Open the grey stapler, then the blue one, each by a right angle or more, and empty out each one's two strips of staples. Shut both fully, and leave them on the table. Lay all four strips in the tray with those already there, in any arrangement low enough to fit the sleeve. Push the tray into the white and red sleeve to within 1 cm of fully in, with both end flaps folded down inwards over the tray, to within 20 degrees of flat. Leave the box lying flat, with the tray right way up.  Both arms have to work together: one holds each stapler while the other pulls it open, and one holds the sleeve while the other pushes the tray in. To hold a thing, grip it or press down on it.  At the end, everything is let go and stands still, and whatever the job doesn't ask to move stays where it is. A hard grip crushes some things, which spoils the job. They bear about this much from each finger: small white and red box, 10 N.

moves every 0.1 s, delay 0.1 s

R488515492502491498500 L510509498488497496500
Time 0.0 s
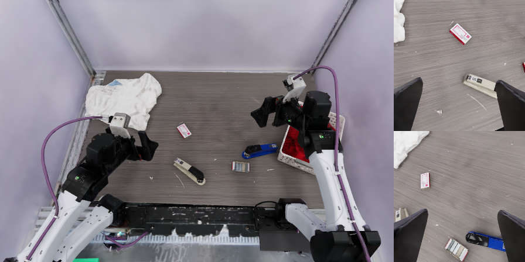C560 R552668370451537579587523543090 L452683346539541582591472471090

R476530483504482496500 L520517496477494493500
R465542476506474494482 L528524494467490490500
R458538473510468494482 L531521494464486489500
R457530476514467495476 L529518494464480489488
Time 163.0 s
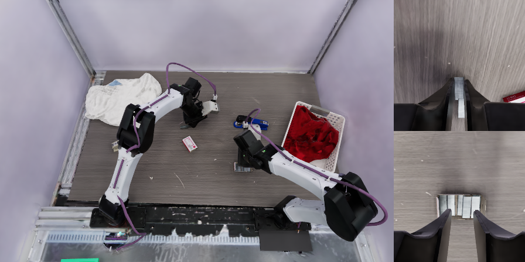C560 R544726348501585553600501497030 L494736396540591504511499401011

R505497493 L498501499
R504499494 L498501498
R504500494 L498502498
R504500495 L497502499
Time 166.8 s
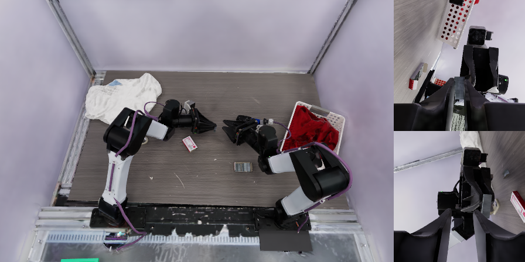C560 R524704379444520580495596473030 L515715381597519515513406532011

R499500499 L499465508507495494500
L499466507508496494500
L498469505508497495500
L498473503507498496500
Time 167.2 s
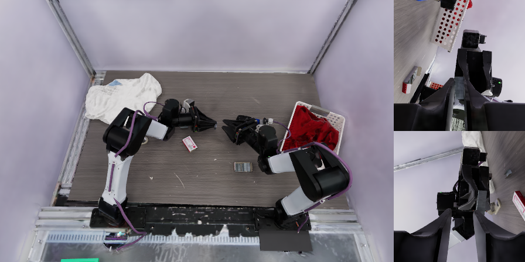C560 R524704379444519580495596474030 L516711383597516518510406532011

L499484501504499498500
L499496500
L500505499
L500508499
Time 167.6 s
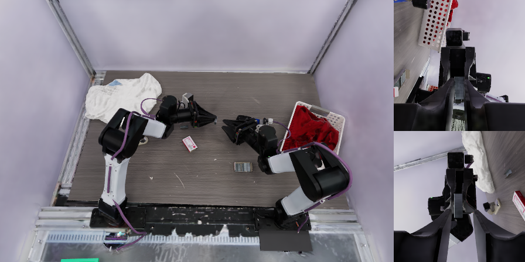C560 R524704379444519580495596474030 L515704384597511521505403525011

L500507499
L500507499
L500506499
L500506499
L500506499
L500506499
L500505499
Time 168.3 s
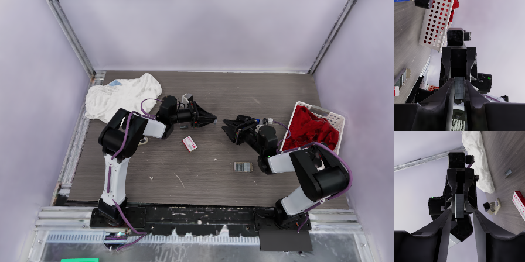C560 R524704379444519580495596473030 L515705383597512521506404526011

L500504500
L500503500
L501503500
L501503500
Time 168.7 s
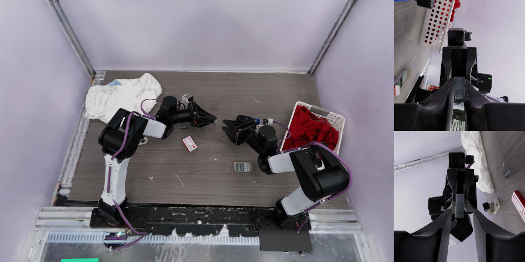C560 R524704379444520580495596473030 L515705383597512520506404527011

L501502500
L501502500
hold
hold
R495499502
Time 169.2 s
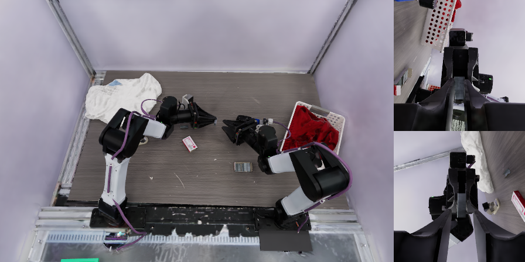C560 R524704379444520580495596473030 L515706383597513520507404528011

R491498504
R489498505
R490499506
R492503505
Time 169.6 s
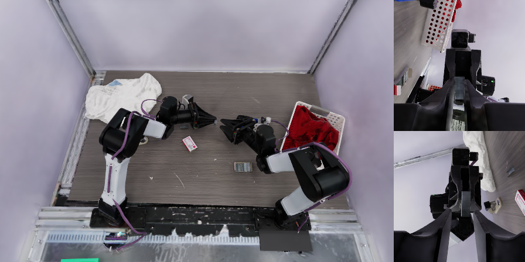C560 R521702379442518580495597475030 L515706383597513520507404528011

R493505505
R492505505498502500494
R492504505498502501494
R494504505498502501495
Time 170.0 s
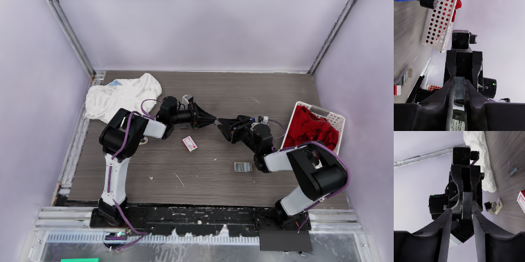C560 R519703380443519580496597475027 L515706383597513520507404528011

R497504504
R499503504
R499502504
R499502503
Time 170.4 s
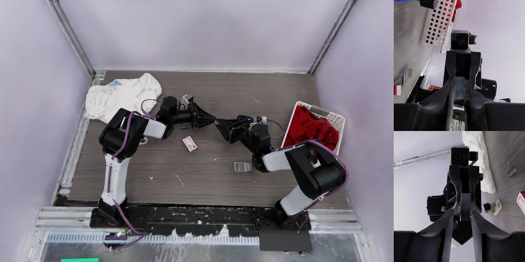C560 R518703380443519580496597474024 L515706383597513520507404528011

R499501503
R499501502
hold
hold
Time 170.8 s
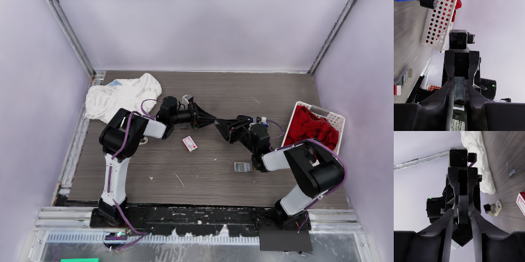C560 R518704380444520580495596473024 L515706383597513520507404528011

R500498501
R500498501
R500498501
hold
